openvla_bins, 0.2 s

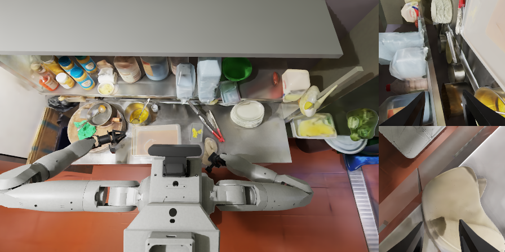R 170 261 1338, -23 23 95, -72 -69 -1, 39. L -430 55 1162, 90 -26 35, -23 41 88, 41. Camera 1410, 0 -33 -94

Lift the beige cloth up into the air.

130 134 133 134 132 108 106 127 130 129 127 128 128 119
